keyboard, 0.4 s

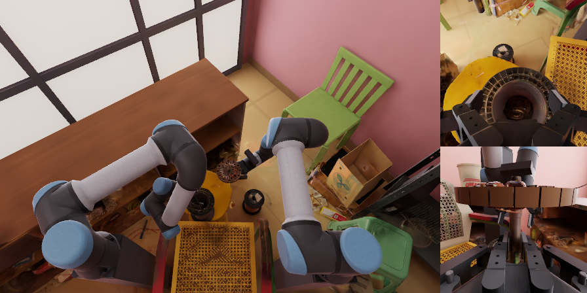R 53 1261 569, -83 0 -56, -56 1 83, 15. L -100 1288 468, 54 83 14, 21 3 -98, 85. Camera 1588, 0 86 51, 100 0 0

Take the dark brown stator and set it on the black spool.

R> x15 L> d3 r41 w4 e18 j5
